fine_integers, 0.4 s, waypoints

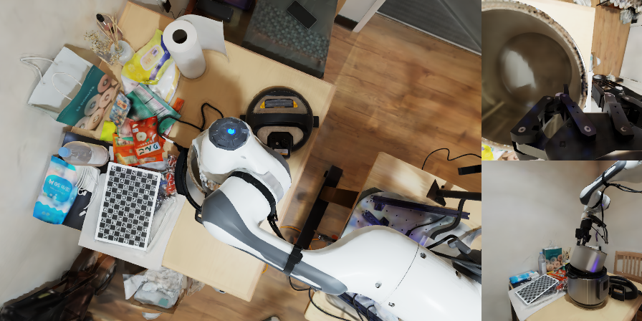R 609 17 395, -2 42 -91, -4 91 42, 44. Camera 576 -73 1238, 1 -3 -100, -91 -41 0
60948,1708,39512,645,-30542,-6709,4400

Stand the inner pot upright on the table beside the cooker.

62317,2278,37910,-2765,-31299,-2670,4417
